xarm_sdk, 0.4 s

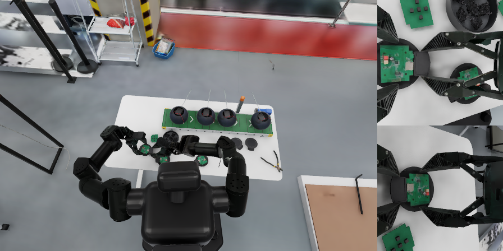R 417 197 13, 20 76 -61, 97 -24 1, 43. L 429 247 16, -11 -42 -90, -97 24 1, 68. Camera -147 -27 1395, 48 -2 -88, -2 -100 1
right.set_servo_cartesian([416.8, 196.9, 13.1, 179.5, -52.1, 76.3])
right.set_gripper_position(384)
left.set_servo_cartesian([429.0, 247.0, 15.7, 179.6, -25.6, -103.6])
left.set_gripper_position(604)

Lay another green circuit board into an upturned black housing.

right.set_gripper_position(331)
left.set_servo_cartesian([428.9, 246.8, 16.6, 179.6, -25.7, -103.6])
left.set_gripper_position(634)
